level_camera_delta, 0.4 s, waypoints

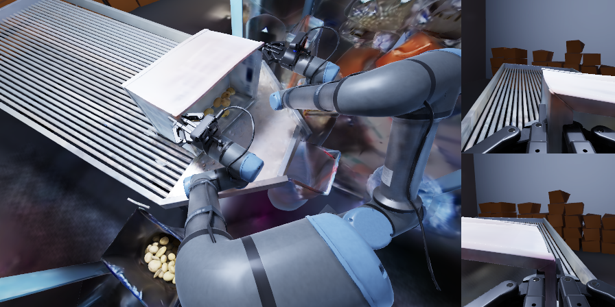R 123 478 749, -82 -1 57, 57 -6 82, 10. L -184 478 375, -81 0 59, 58 -11 81, 11. Camera 800, 0 89 46, 100 0 0

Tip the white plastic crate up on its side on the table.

R495506515497500498490 L496505508497498499489
